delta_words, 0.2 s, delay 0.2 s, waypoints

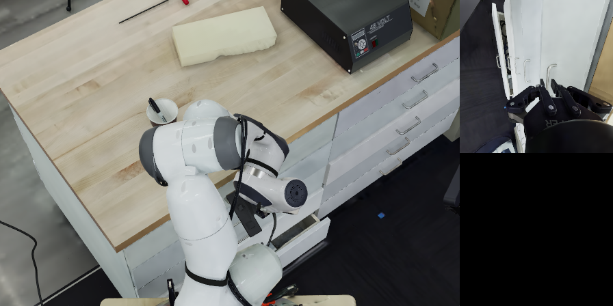R 42 1703 998, -35 83 44, -50 -56 66, 24. Camera 1777, 0 83 56, 100 0 0

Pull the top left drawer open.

R right 3 down 9 away 8 tipaway 1 close 24
